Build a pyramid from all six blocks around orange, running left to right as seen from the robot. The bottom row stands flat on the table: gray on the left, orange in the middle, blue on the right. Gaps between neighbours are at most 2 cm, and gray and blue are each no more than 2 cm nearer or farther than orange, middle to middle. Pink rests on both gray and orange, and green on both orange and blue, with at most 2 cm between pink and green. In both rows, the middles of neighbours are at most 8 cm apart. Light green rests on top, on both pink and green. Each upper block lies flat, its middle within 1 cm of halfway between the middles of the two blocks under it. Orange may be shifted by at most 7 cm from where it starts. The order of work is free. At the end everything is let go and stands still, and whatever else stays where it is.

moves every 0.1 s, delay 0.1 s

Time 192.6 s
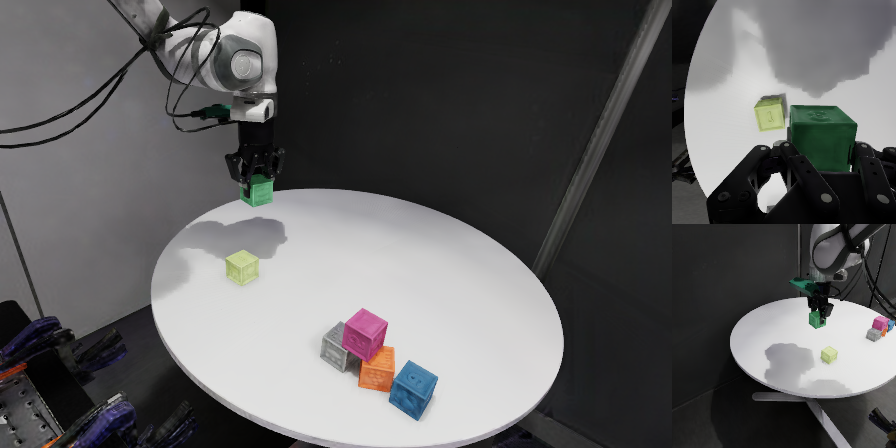C527 R466584436502600500571499570049e408467343

R520496458500496502490
R515496466501496502490
R517495465501496502490
R518495465502496502490
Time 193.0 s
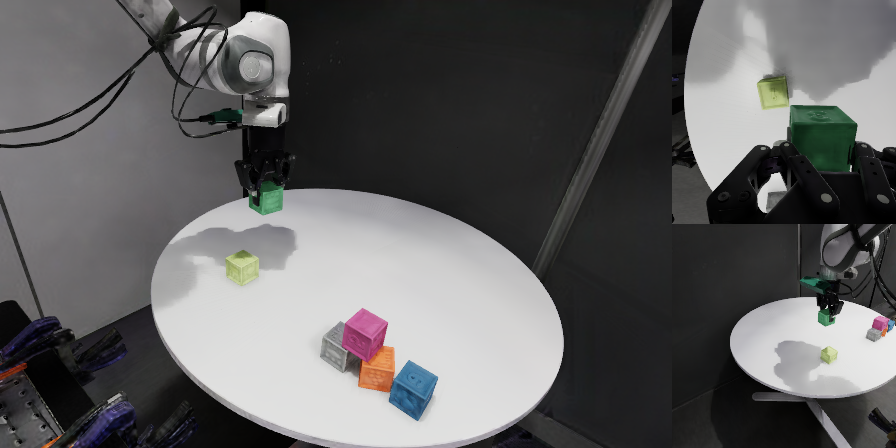C527 R473584427501600499570500572049e410466340

R522496461502496502490
R515496468502497502490
R516496467502497502490
R516496467502496502490
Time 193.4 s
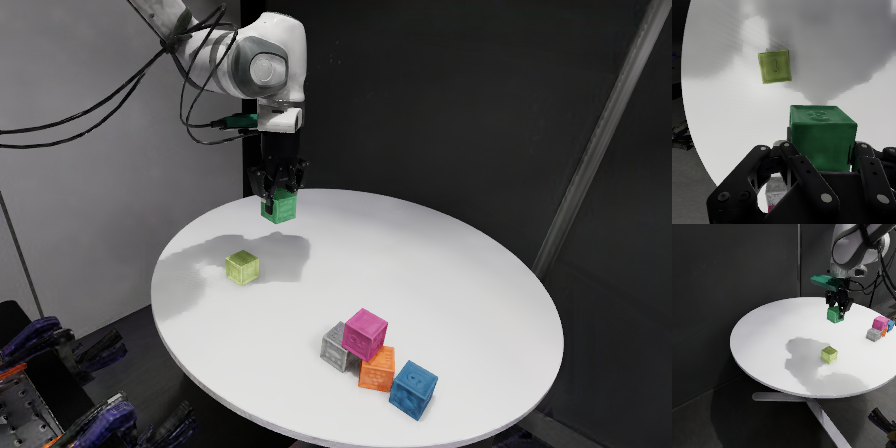C527 R482584418501600498569500572049e411465337

R520496463502496502490
R514496470502497502490
R516496469503497502490
R517496468503496502490
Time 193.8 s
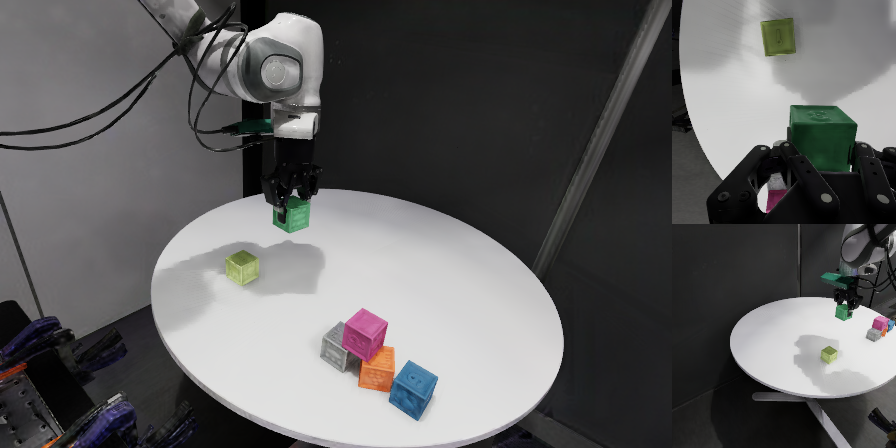C527 R489584409502600498568501573049e413464335

R520497464503496502490
R514497471503497502490
R515497470503497502490
R516497469503496502490
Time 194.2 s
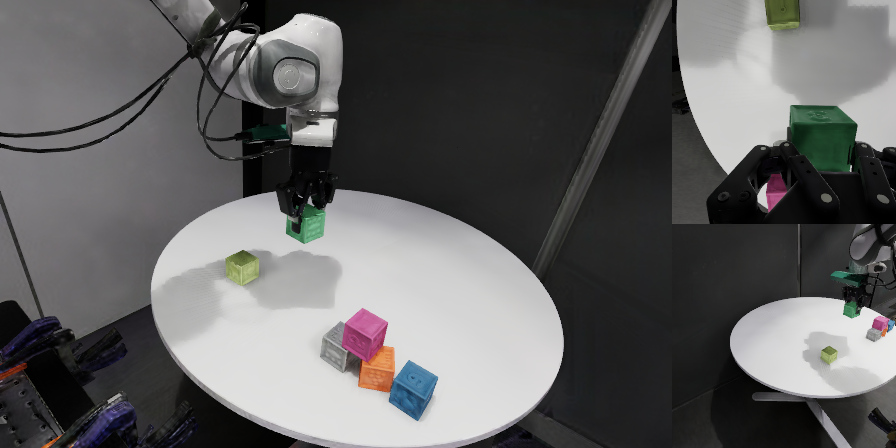C527 R497584401501600498567501574049e415464333

R520497465503496502490
R514497472503497502490
R516497471503497502490
R517497471503496502490
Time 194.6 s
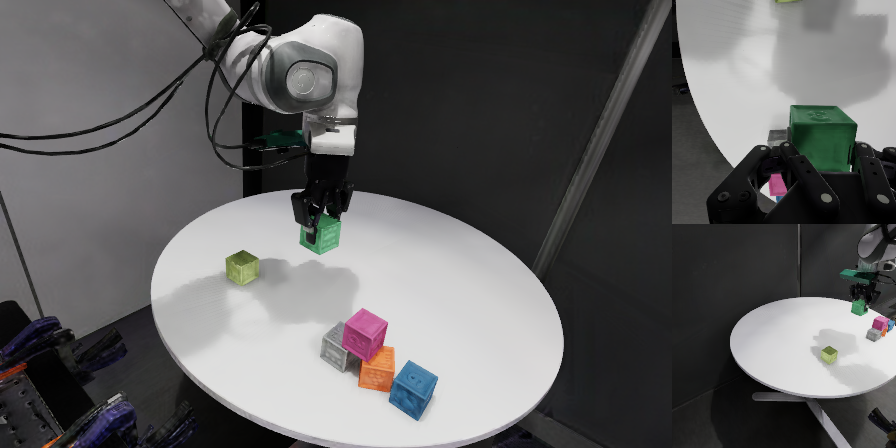C527 R504584392501600498566501575049e417464331

R522497468503496502490
R516497475502497502490
R519498474502497502490
R522498474502497502490
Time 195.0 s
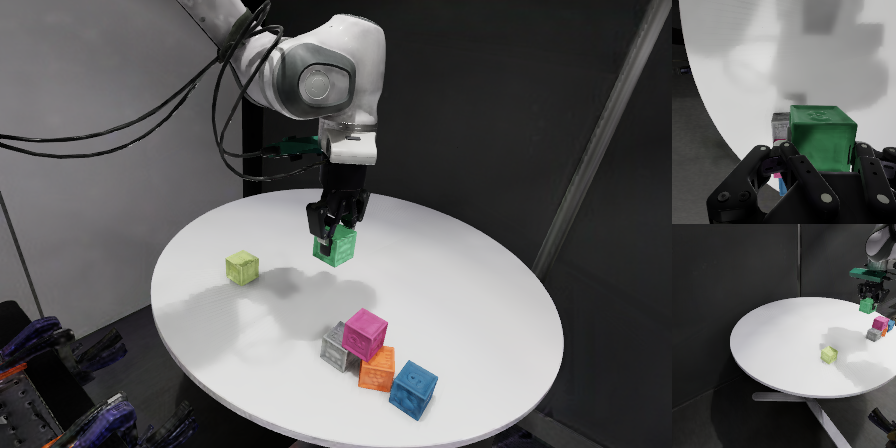C527 R511584383501600498565501576049e419464329

R527498470502496502490
R521499477502497502490
R523501476502497502490
R524502475502496503490
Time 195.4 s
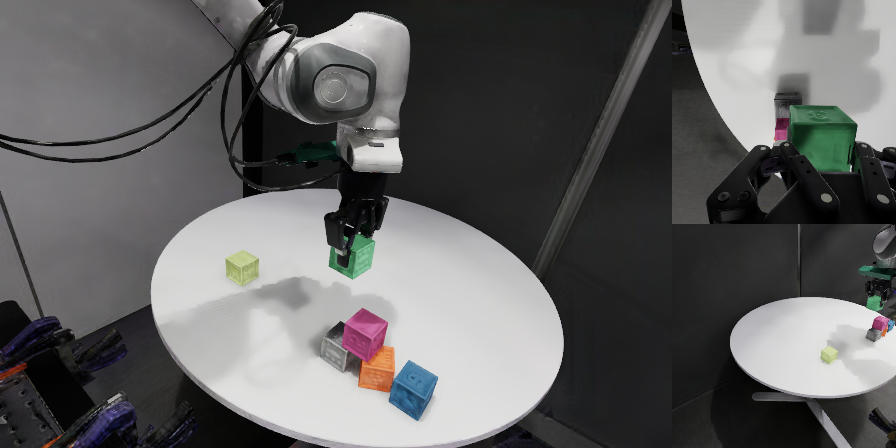C527 R519583374502600499564500577049e421464327

R528502471502496503490
R522502477502497503490
R522504476501497503490
R523506475501496503490
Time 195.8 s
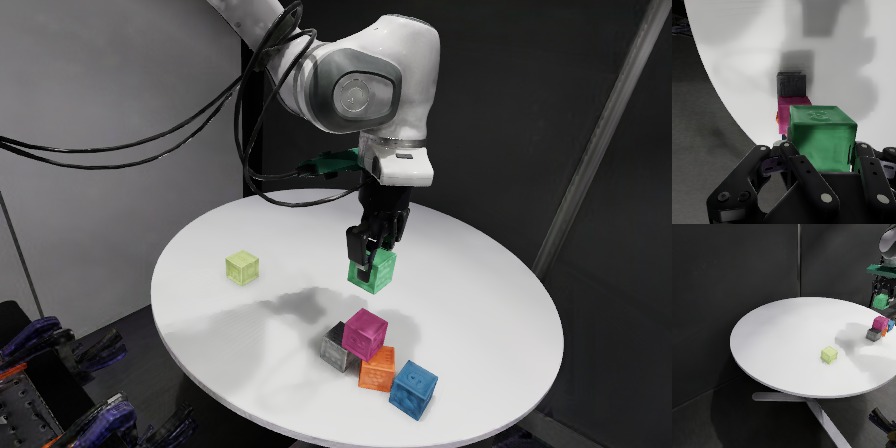C527 R526583366502600499563499578049e425466327

R526507472501496503490
R521506478502497503490
R519510480502497503490
R516512483502497504490
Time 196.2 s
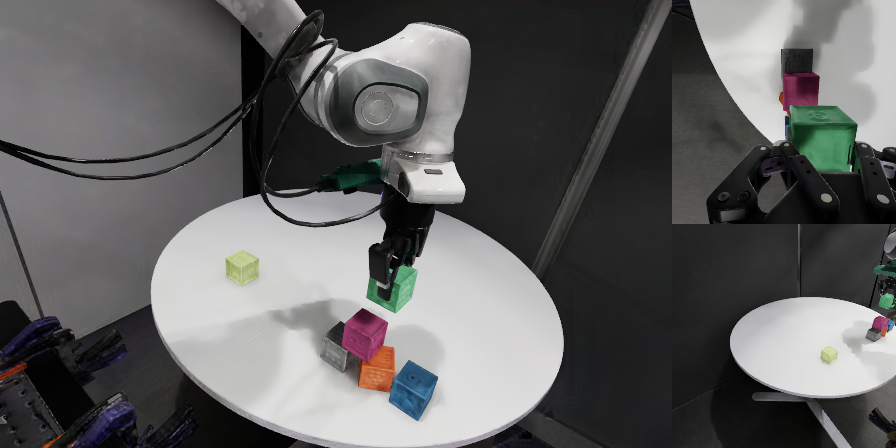C527 R534585358502600499562499579049e429468326

R515513485502496503490
R514513486502496503490
R511510490502497503490
R508510494502497503490
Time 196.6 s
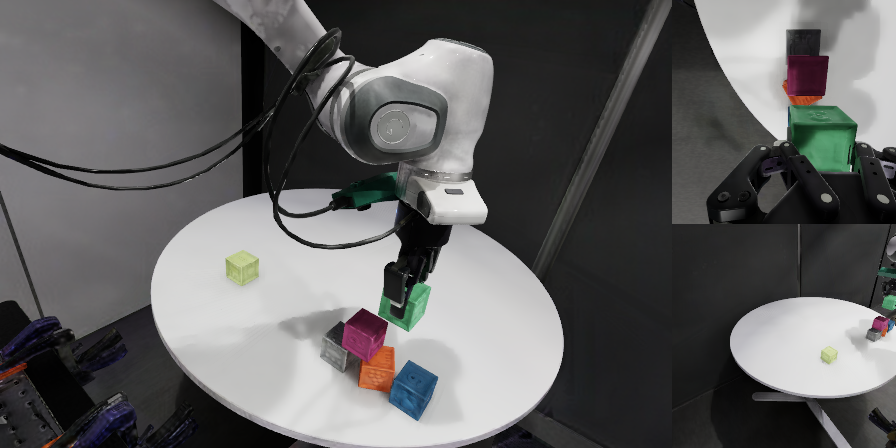C527 R538589353501600499560500580049e432471326

R506509497502497502490
R503510498502497502490
R503510499502498502490
R503510499502498502490
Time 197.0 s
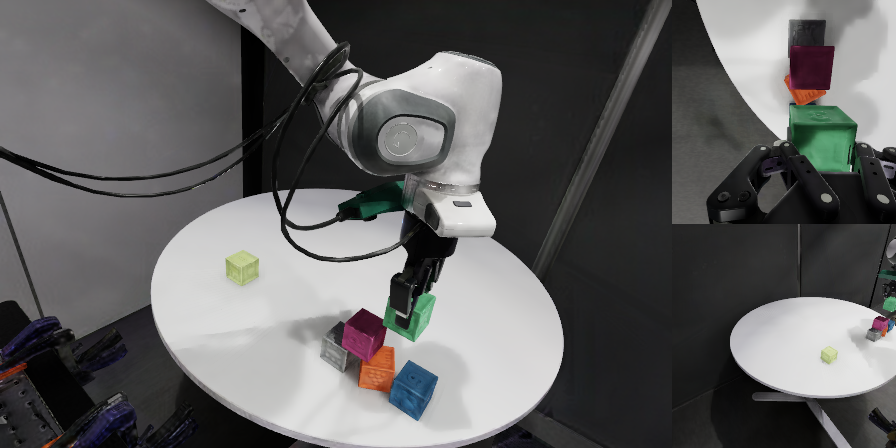C527 R539592352501600498560501580049e434472327

R504510498503498501490
R504508499503498501490
R504506499503498501490
R503503500503498501490
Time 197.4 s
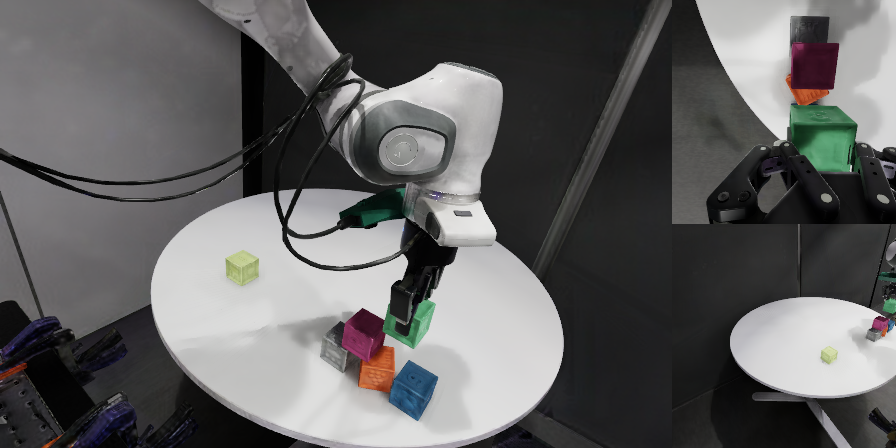C527 R539594351500600498560502580049e435473327

R503502501503498501490
R502501502503498501490
R501501502503498501490
hold
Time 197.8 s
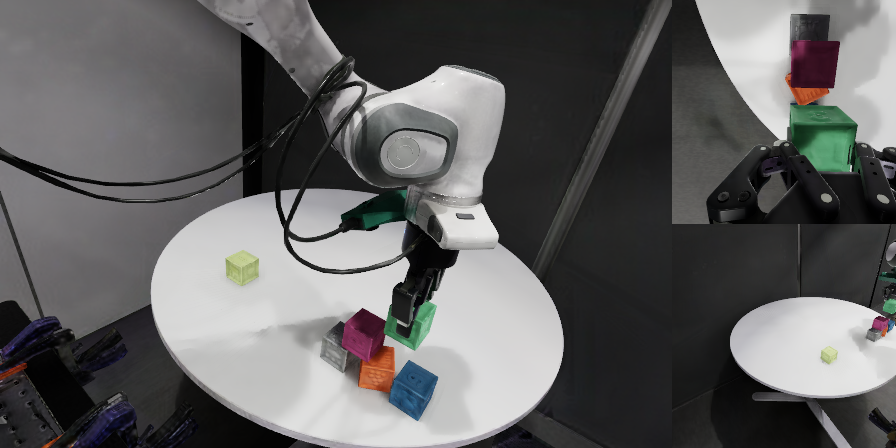C527 R540594351500600499559501581049e436474327

hold
hold
hold
hold
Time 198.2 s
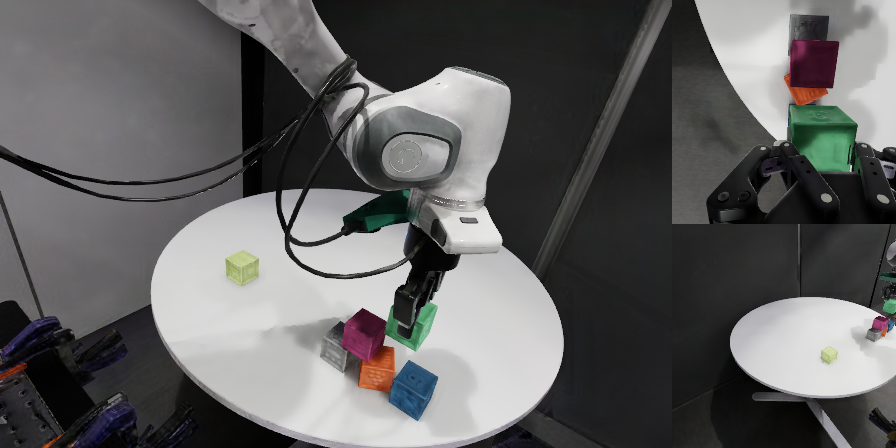C527 R540594351499600501558500581049e436474327

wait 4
R502509500
R505519500
R505533501
R505544501
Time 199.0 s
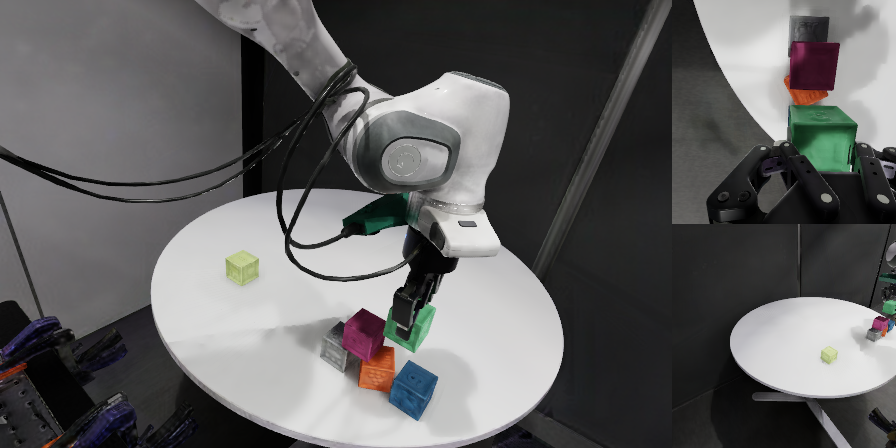C527 R540598352498600501558500581049e438476328

R505539500
R503537500
R502532501
R500521502
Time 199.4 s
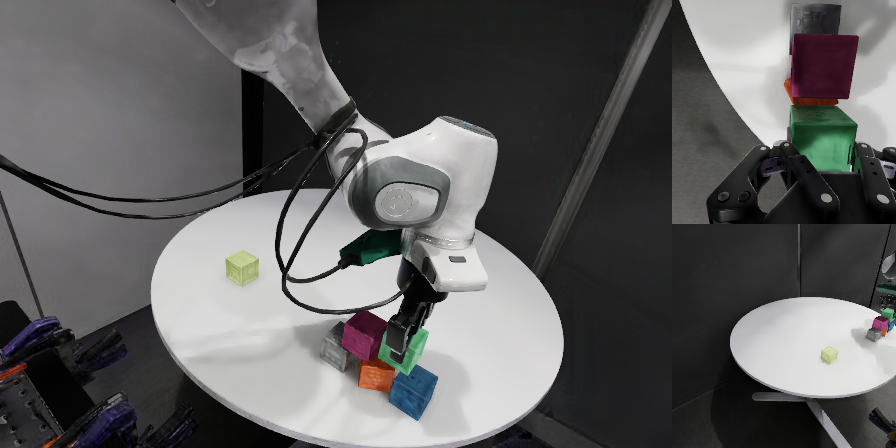C527 R540610352498600500558501581049e442480330

R499513502
R499505502
hold
hold
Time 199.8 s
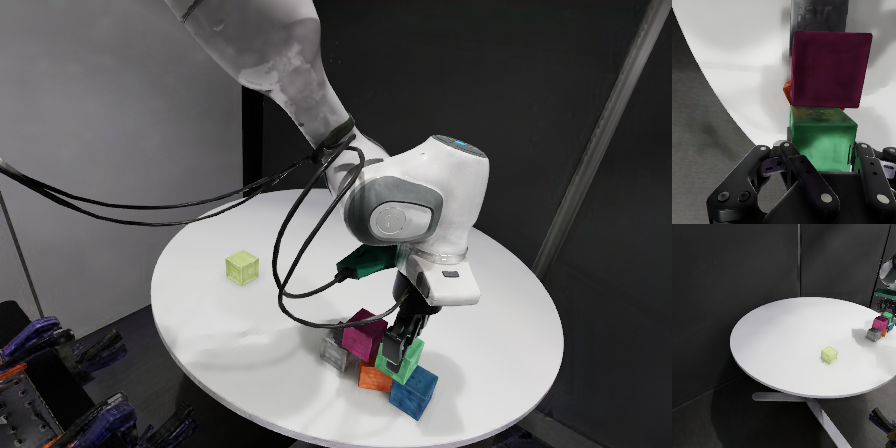C527 R539613352498600500558501581049e443482330

hold
R500501501
hold
R499502499500500499539
R498502499500500499539
R498501499500500500539
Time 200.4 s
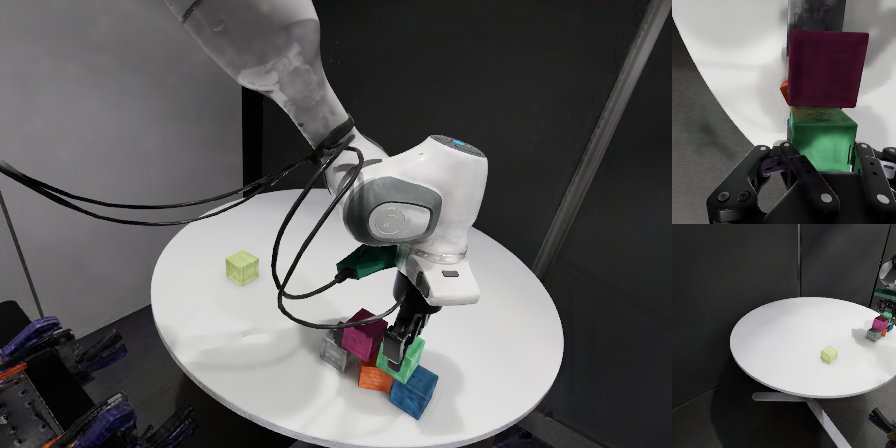C527 R540613352499600500558500581057e443482330

R497499499500500500531
R495489497500500500521
R493478496500500500512
R488461500
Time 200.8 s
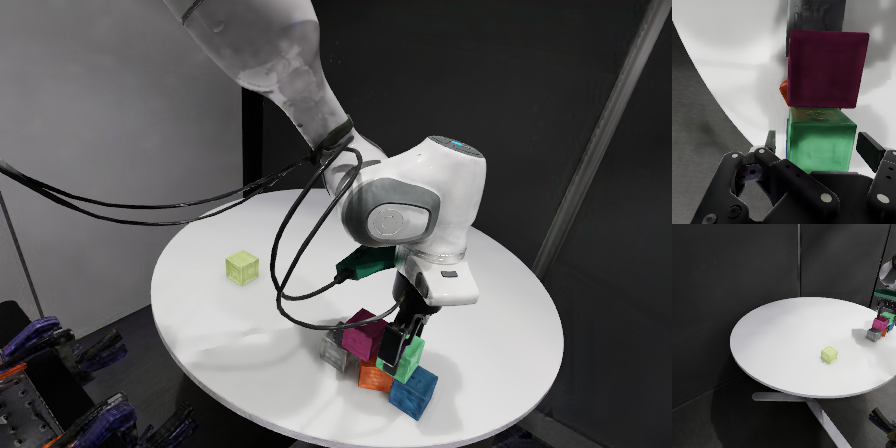C527 R540613353500600501558499581088e442481330

R483446504
R472447513
R463454520
R457466524497501502500
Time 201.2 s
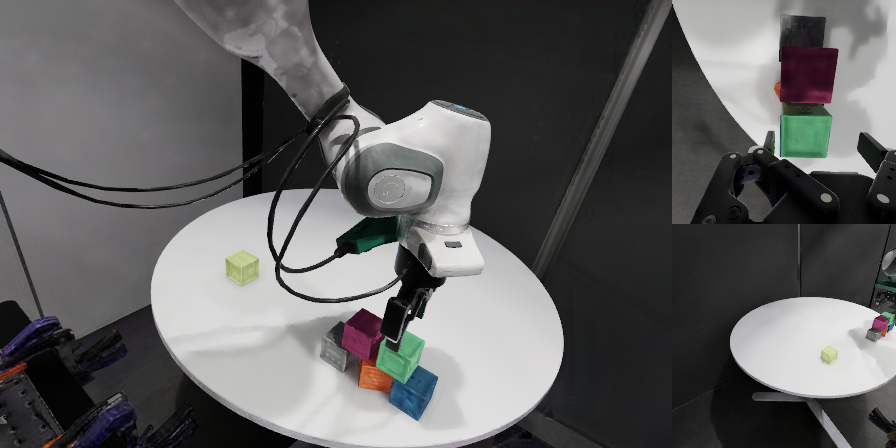C527 R538600357501600504557496582088e437476329

R453478524496502502500
R452486523496502502500
R452489522496502502500
R464491512496503501500
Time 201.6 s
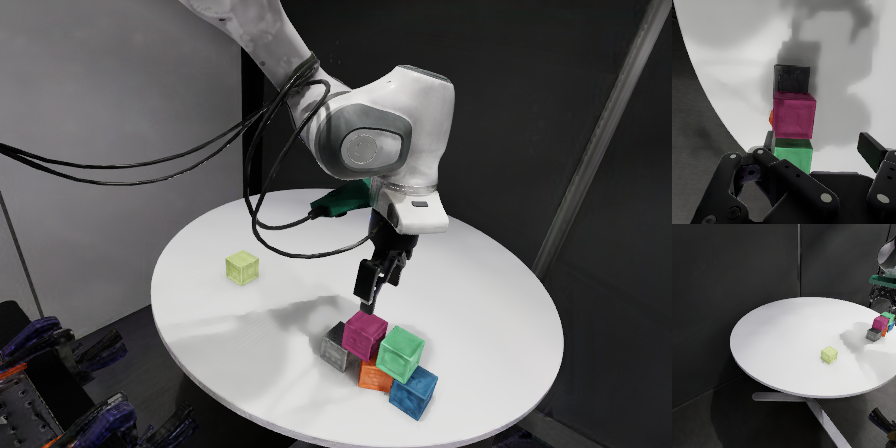C527 R526595368500600503556497583088e430470329

R465492513497503500500
R464493515497503500500
R461494520497503500500
R468494516497502499500
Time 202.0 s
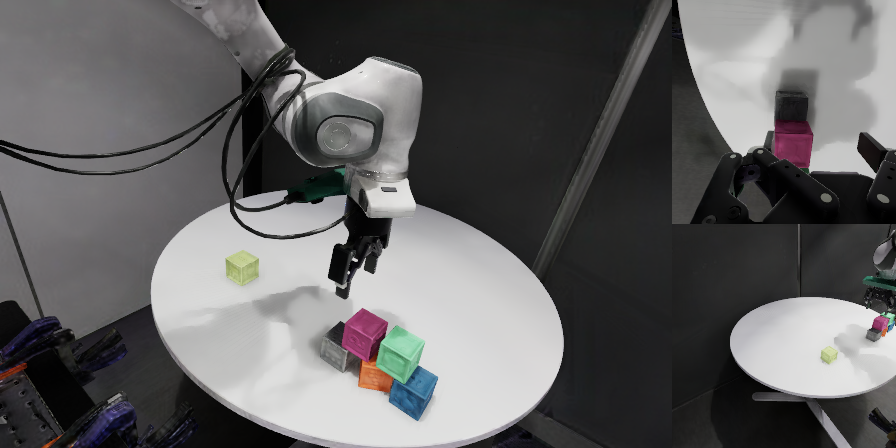C527 R517595374498600503556499583088e425468330

R467495518497502499500
R466495519498502499500
R462495522498503499500
R469495516498503498500
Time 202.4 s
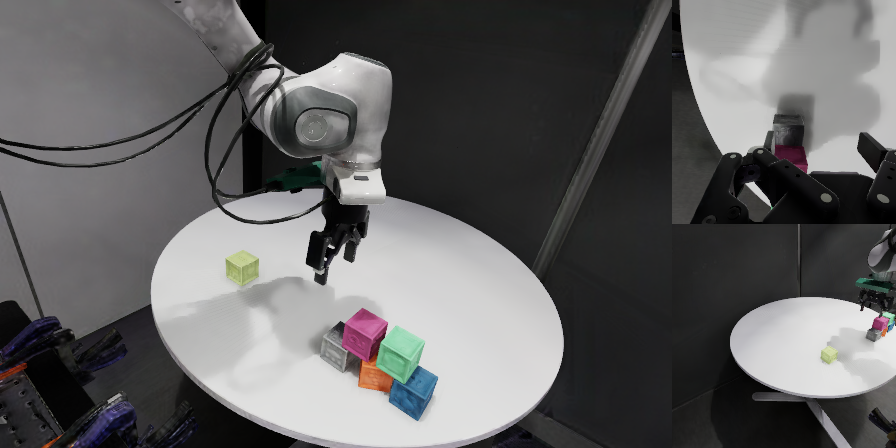C527 R508595382498600503556499583088e422466331

R468496517498503498500
R467498518498503498500
R463500521497502499500
R470499515497502499500
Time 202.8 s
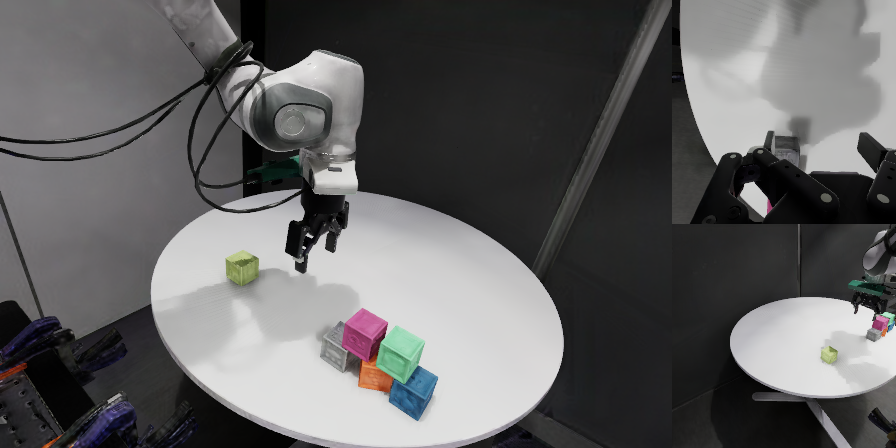C527 R499595389498600502556499583088e418465332

R469501517498502499500
R469503518498503498500
R465505521498503498500
R472503516498503498500
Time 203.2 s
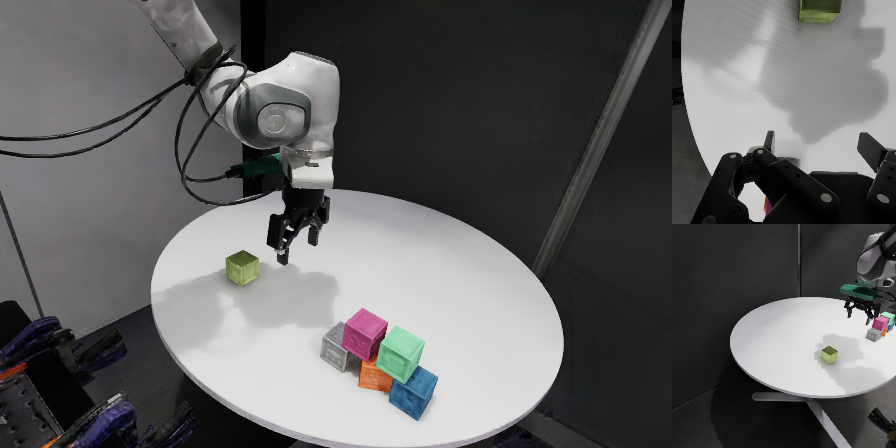C527 R490597397498600502556499583088e416464334

R471505517498502498500
R471507518498502498500
R468510521498502498500
R475509516498502498500
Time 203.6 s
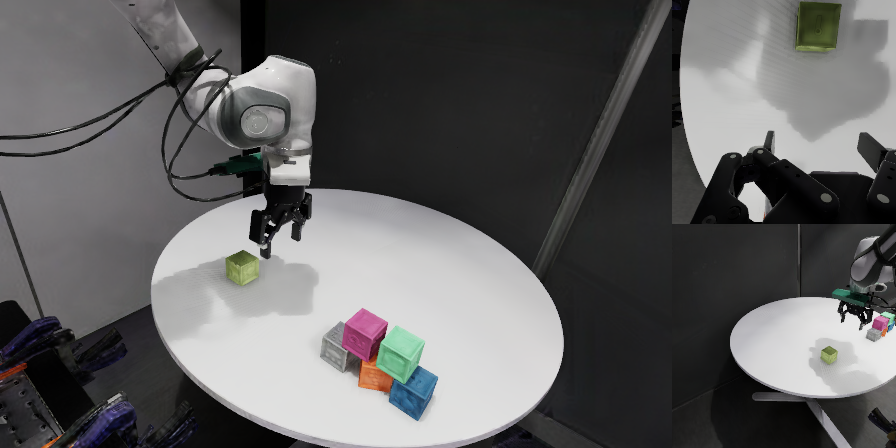C527 R481600404498600502556499583088e414465336

R475512517498503498500
R475516519497503498500
R472520522497503499500
R478517518497502499500
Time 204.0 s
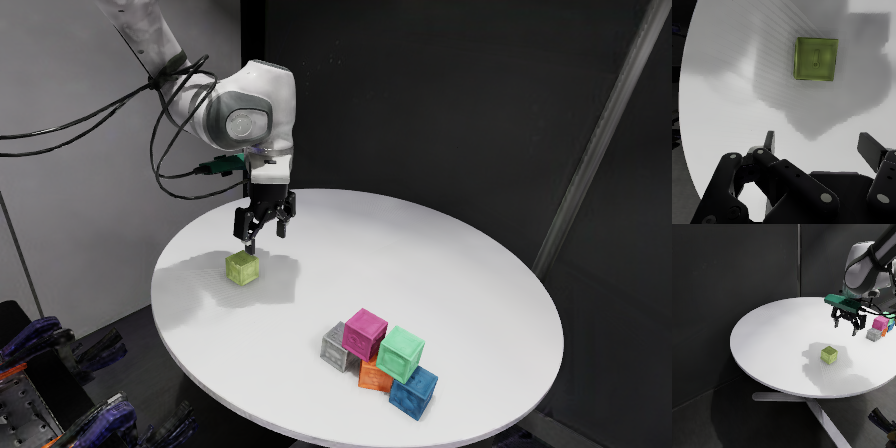C527 R473603410498600502556499583088e412465338

R480517517498502498500
R484515516498502498500
R485514516498503498500
R486513515498503498500
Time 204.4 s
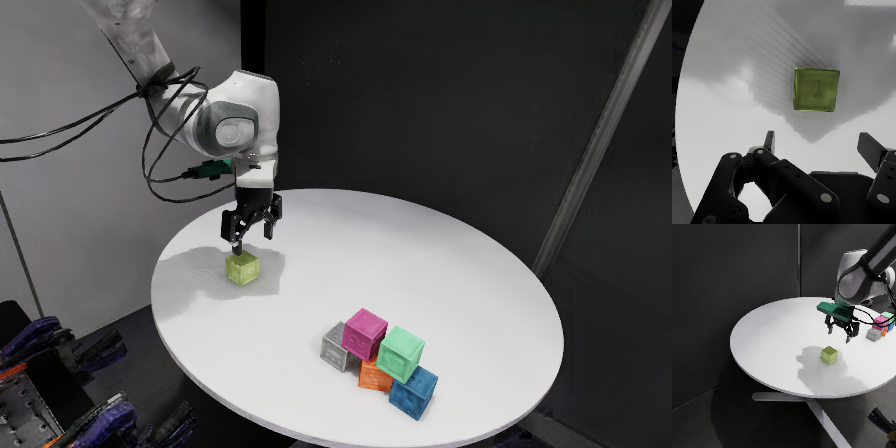C527 R466608415498600502556500583088e412467342

R490511513498502498500
R493509511498502498500
R496508510498502498500
R497507509498502498500
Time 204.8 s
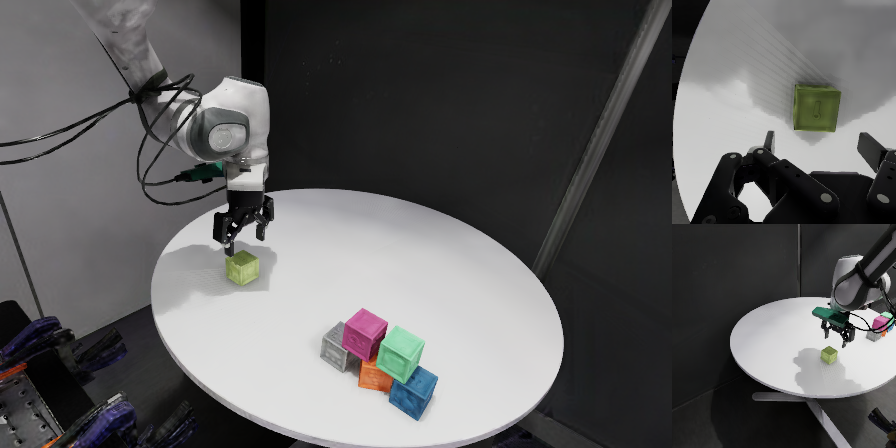C527 R462610417498600502556500583088e411468344

R497507509498502498500
R497507509498502498500
R497507509498503498500
R498506509498503498500
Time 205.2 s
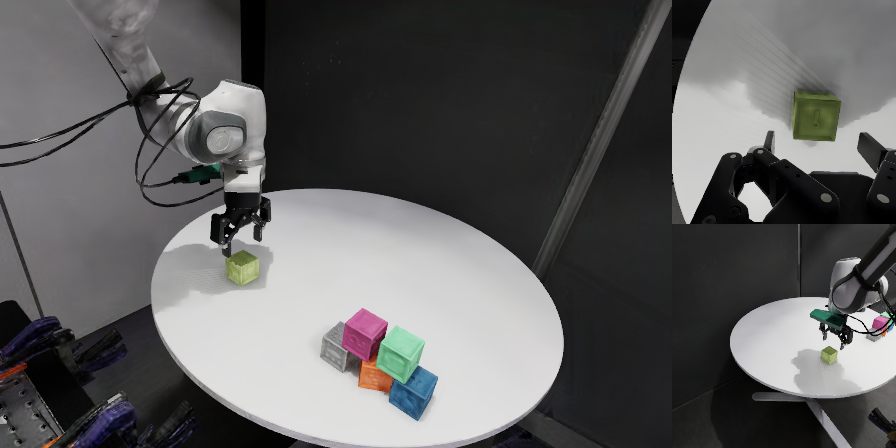C527 R460612419498600502556500583088e411469346

R499504507498502498500
R501503506498502498500
R502502504498502498500
R503501504499502498500
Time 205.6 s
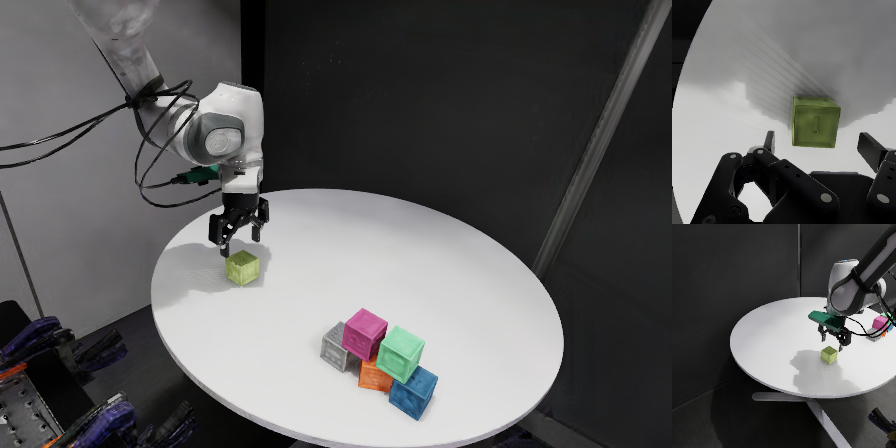C527 R459613420498600502556500583088e411470347

R503501503499502498500
R503501503498502498500
R502501503
R502501502
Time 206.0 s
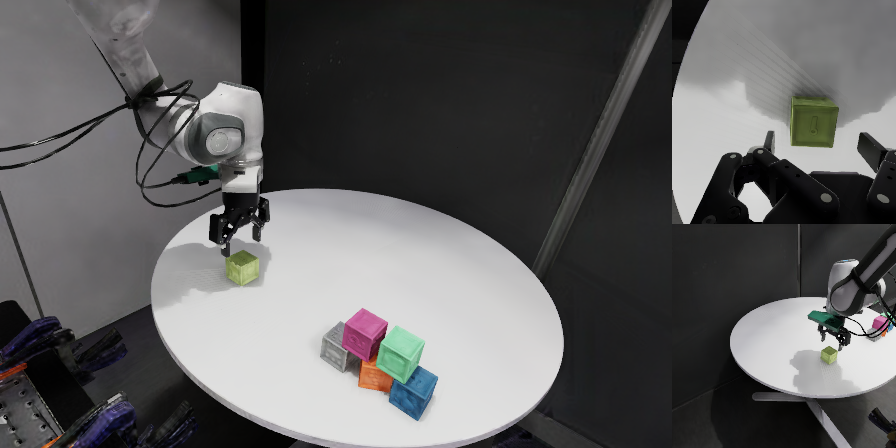C527 R460613421499600501557499582088e411470347

hold
R502500498
R501500497
R500499497
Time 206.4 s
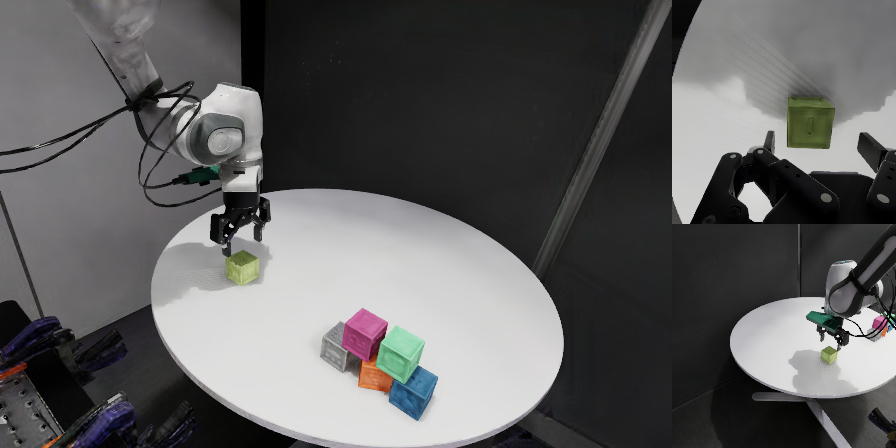C527 R460613421500600501557499582088e411471348

R499499498
R498499499
R498499500
hold
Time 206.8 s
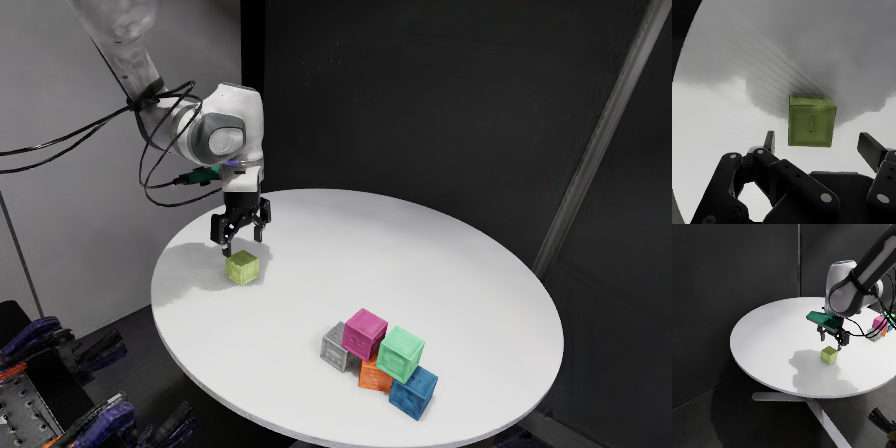C527 R460613421500600500557500582088e411471348

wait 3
R501506501
R502513503501501501500
R502525503
R502535503
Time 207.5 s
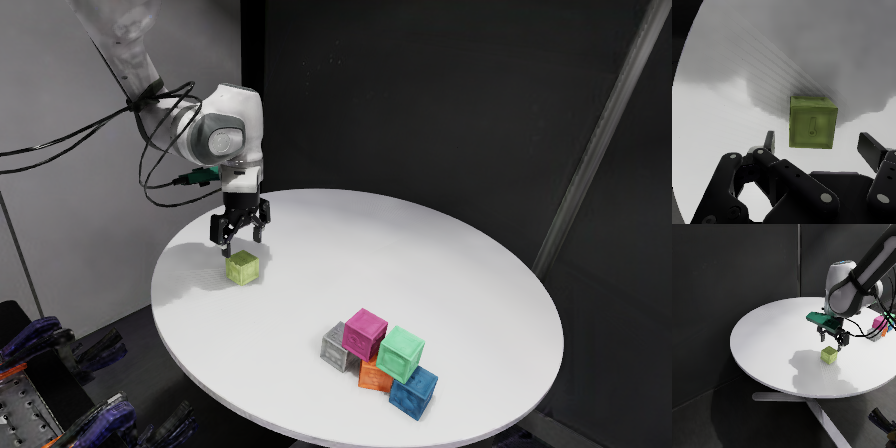C527 R460615420500600499557501582088e411472349

R503537505
R503536506
R502527507503501500460
R502519508503500500460
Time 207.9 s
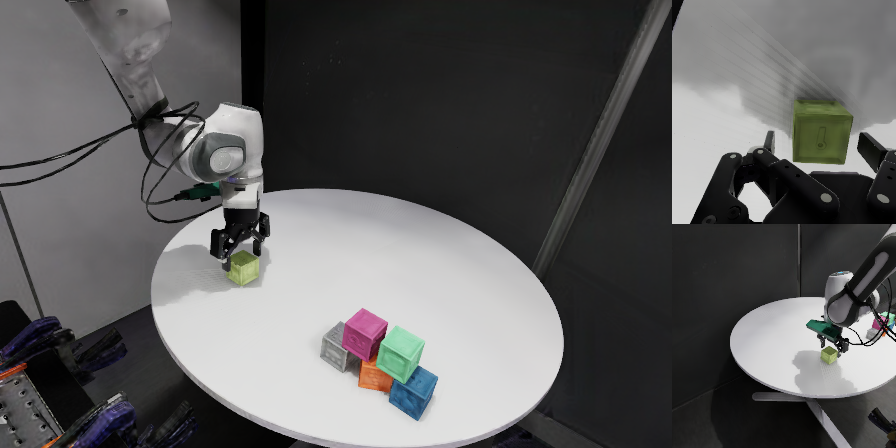C527 R460624420500600498557502582085e413476353

R501510507503500500460
R500505506503500501460
R499501504503501501460
R498501503503501501460
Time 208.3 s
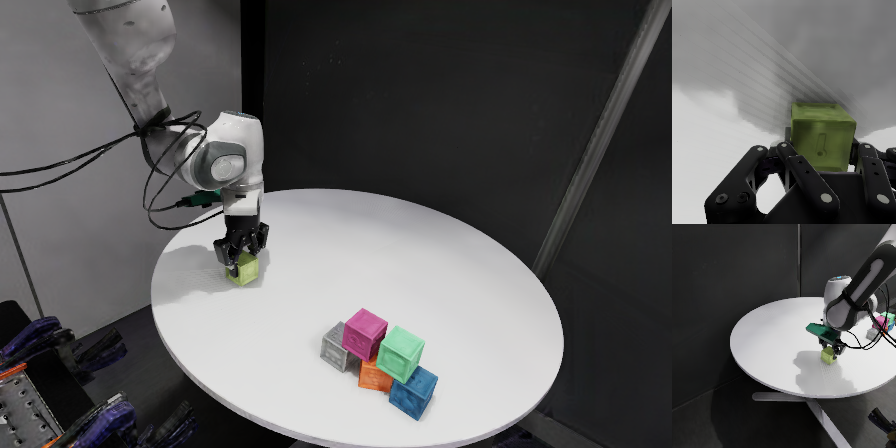C527 R461626420500600498557502582049e414477355

R498501502503501501460
R498501502503501501460
R497491500503501501460
R496480498503501501490
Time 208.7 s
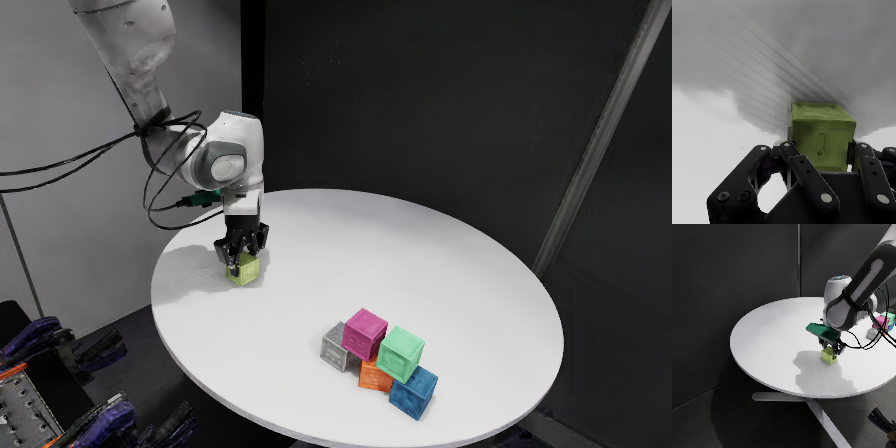C527 R461626420500600498557502582049e413477354

R497460496503501501490
R497442494
R501427487
R505418481
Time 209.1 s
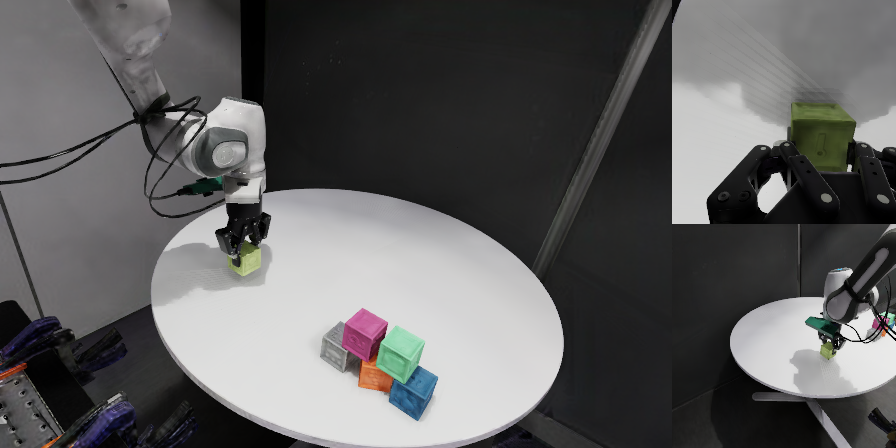C527 R462614422500600499558501581049e411472349

R514420474
R522425469
R527444464
R529461462
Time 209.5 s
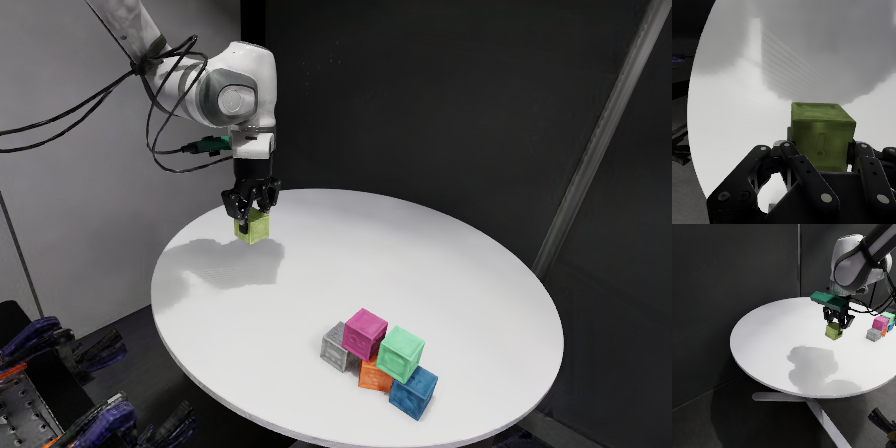C527 R469591416500600500560500580049e408463337

R530474461501497501490
R520486470501497501490
R521492470501497500490
R523496470501496500490
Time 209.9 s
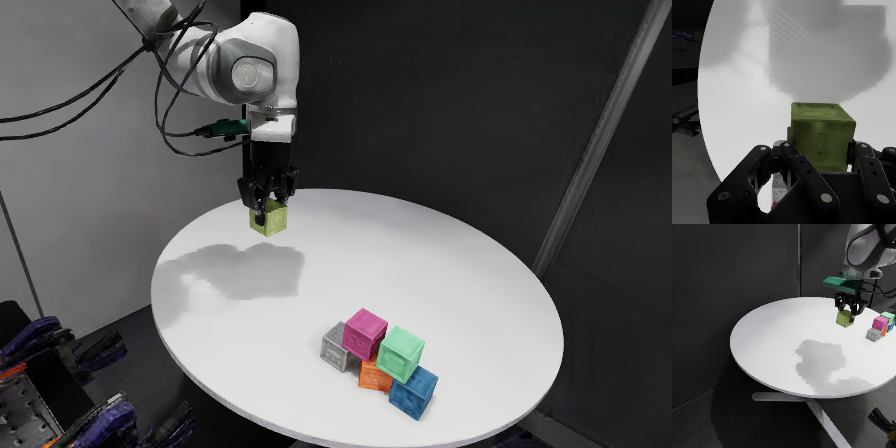C527 R478585407500600500560500580049e408461331

R527497466501496500490
R522497471501497501490
R524497470501497501490
R526498470501497501490
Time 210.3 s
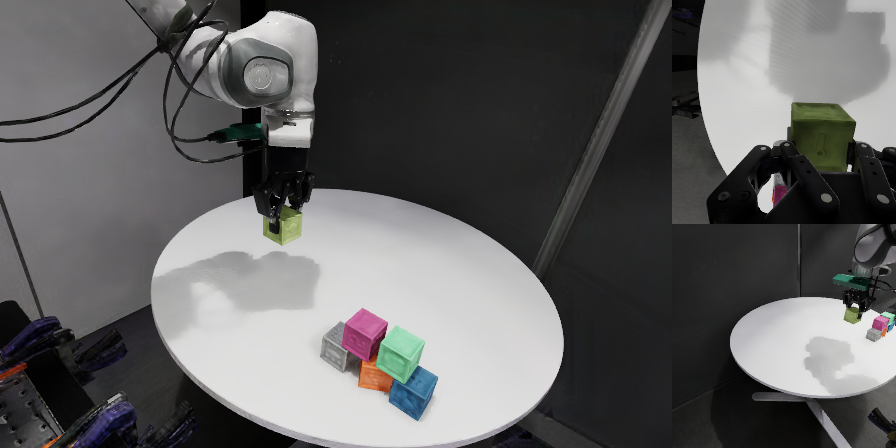C527 R487584399500600499560501580049e409460329

R530498468501497501490
R524498474502497501490
R527499475502497501490
R529500475502497501490
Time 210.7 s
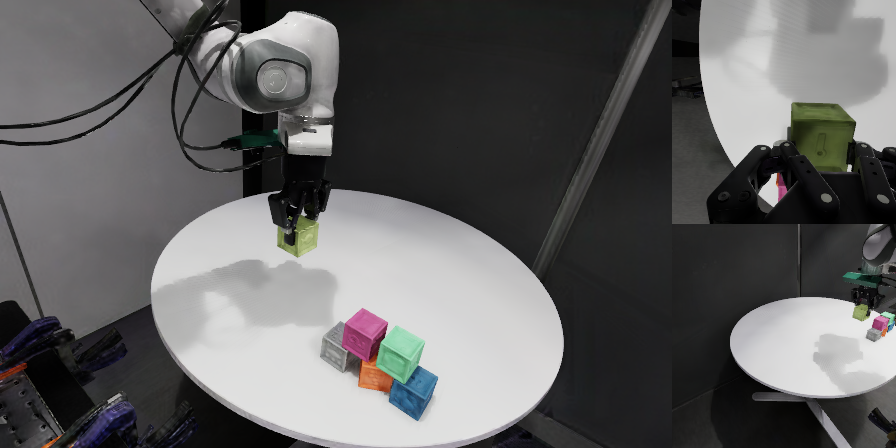C527 R495584390500600499560501580049e411460327

R533501473502497501490
R527502479502498501490
R529504479502498502490
R531506479502498502490
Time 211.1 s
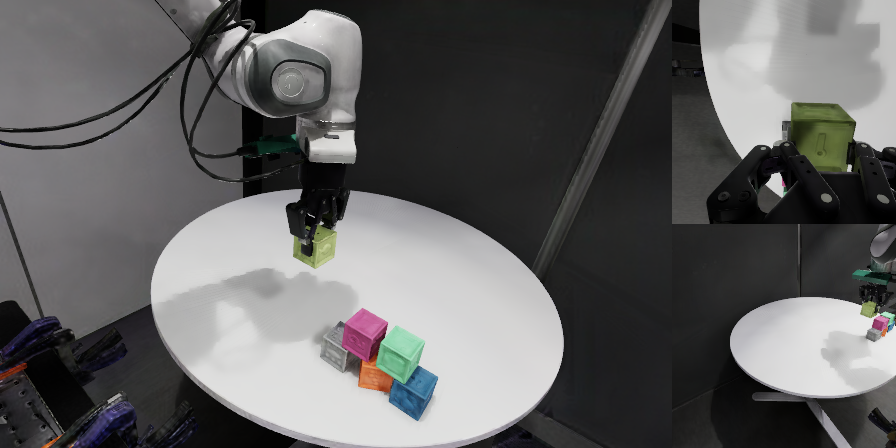C527 R503584381501600499560501580049e414461326

R536507476502497502490
R531506480502498501490
R532507479502498501490
R533508478502498501490
